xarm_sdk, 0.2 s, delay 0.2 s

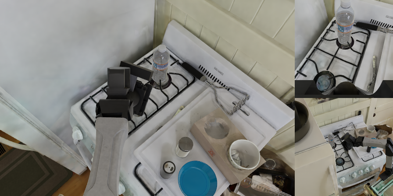R 397 226 156, 68 12 -72, 19 -98 2, 40. Camera 148 9 815, 38 27 -88, 58 -82 1
arm.set_servo_cartesian([396.8, 225.7, 156.5, 178.7, -43.8, 12.0])
arm.set_gripper_position(456)

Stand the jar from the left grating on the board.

arm.set_servo_cartesian([365.8, 169.2, 174.9, 178.9, -45.6, -0.3])
arm.set_gripper_position(0)
